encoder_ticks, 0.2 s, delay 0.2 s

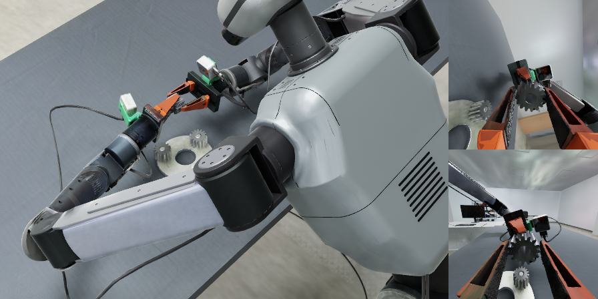R joints 1 141 -84 115 -37 -152, 397 -27 142, 14 97 21, 99 -14 0, 42. L joints -5 146 -84 -103 27 68, 399 -13 145, 7 -100 6, -32 3 95, 42. Camera -390 706 1218, 43 -49 -76, -75 -66 0
2060,3657,1088,3353,1632,315,42,1993,3706,1095,878,2355,2817,42

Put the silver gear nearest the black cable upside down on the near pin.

2061,3658,1085,3348,1633,316,0,1994,3707,1091,876,2360,2819,59
